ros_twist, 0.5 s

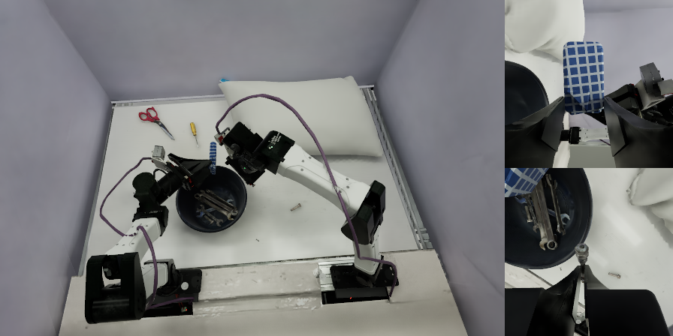R 269 50 199, 32 32 -89, 71 -70 1, 6. L 307 172 206, 73 -68 -4, 0 -5 100, 51. Camera -111 41 969, 47 -1 -88, -3 -100 -1

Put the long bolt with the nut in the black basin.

right_twist: {linear: {x: 0.018, y: 0.086, z: -0.079}, angular: {x: -0.01, y: 0.02, z: 0.17}}
right_gripper: {position: 0.000}
left_twist: {linear: {x: 0.051, y: 0.109, z: 0.001}, angular: {x: -0.01, y: 0.00, z: 0.30}}
left_gripper: {position: 0.012}
